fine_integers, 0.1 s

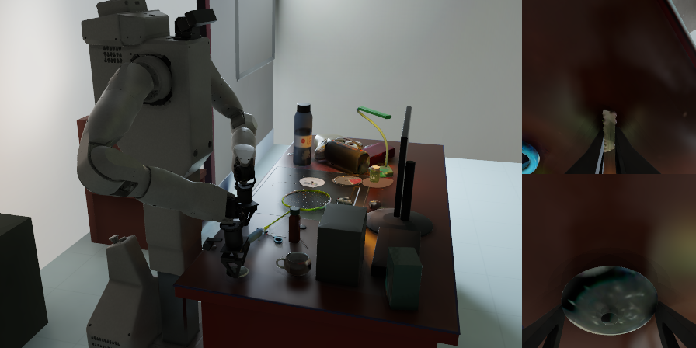R 383 -272 33, 11 1 -99, -11 99 0, 73. L 260 97 12, 1 0 -100, -81 58 -1, 9. Camera 963 -1655 905, -32 88 -34, 94 34 0
38271,-27237,3331,-1618,30259,89,7323,26010,9721,1187,-14300,27918,-110,892

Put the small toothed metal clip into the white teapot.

38273,-27236,3335,-1619,30260,89,6933,26005,9720,1185,-14299,27918,-109,331
